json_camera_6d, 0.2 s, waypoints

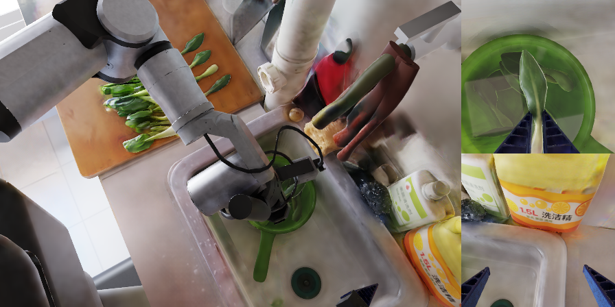R 273 261 546, 63 -27 73, 63 73 -28, 103. L 109 100 757, 42 21 88, 35 86 -37, 13. Camera 854, 0 -34 -94
{"right": {"position": [0.273, 0.261, 0.546], "rotation": [0.452, -0.633, -0.629, 0.630, 0.725, -0.278], "gripper": 0.103}, "left": {"position": [0.109, 0.100, 0.757], "rotation": [0.837, -0.463, -0.291, 0.347, 0.861, -0.373], "gripper": 0.013}}

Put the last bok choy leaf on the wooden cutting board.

{"right": {"position": [0.273, 0.261, 0.546], "rotation": [0.452, -0.633, -0.629, 0.630, 0.725, -0.278], "gripper": 0.103}, "left": {"position": [0.109, 0.096, 0.745], "rotation": [0.834, -0.465, -0.296, 0.347, 0.860, -0.374], "gripper": 0.008}}
